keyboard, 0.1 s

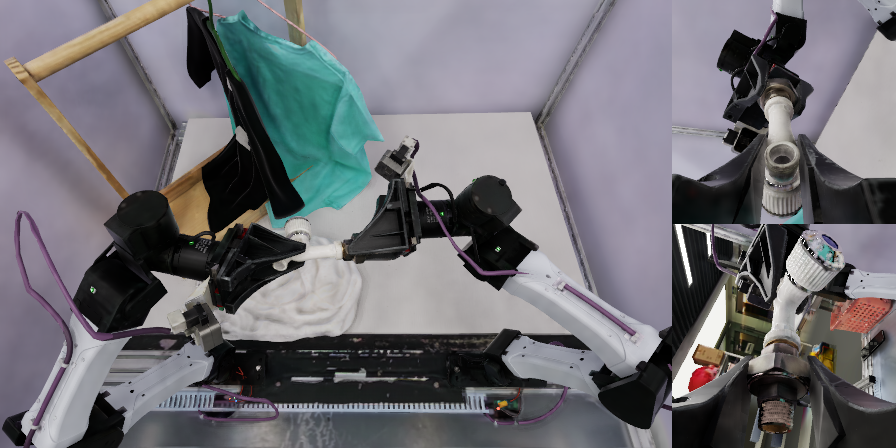R 4 516 255, -98 -17 -13, -20 95 23, 40. L -77 506 235, 98 6 -21, -12 95 -29, 23. Camera 970, -3 87 49, 100 4 0

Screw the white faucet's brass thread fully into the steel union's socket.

R> f1 k4 x12 L> i4 x12
